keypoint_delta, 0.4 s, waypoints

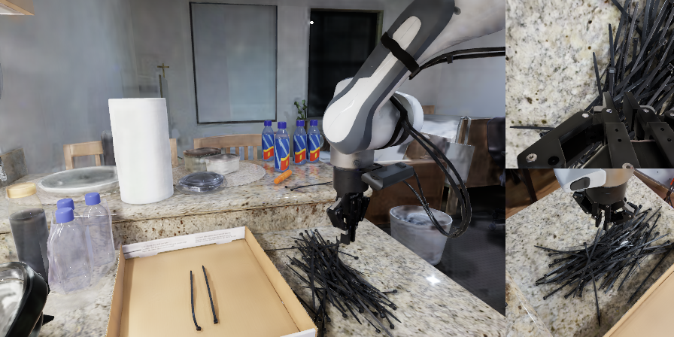R 211 326 623, 1 100 -1, -77 0 -64, 15. Camera 417, 0 25 97, 100 2 0

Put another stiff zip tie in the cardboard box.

R499539503498500495505499500
